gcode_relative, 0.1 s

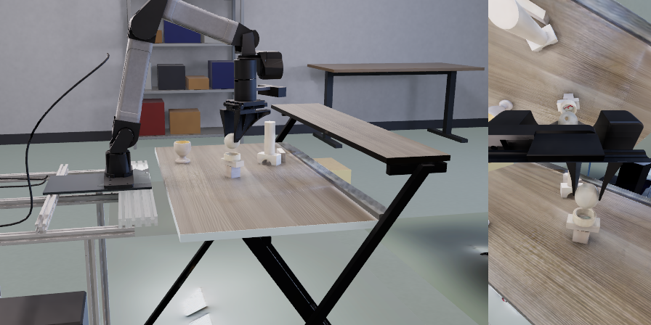R 285 -6 107, 1 -1 -100, 38 -92 1, 38. Camera 21 -1400 382, 20 95 -24, 98 -21 0

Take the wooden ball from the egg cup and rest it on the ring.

G91 G1 X1.1 Y-0.2 Z-2.4 A0.0 B0.0 C0.0 S33.3
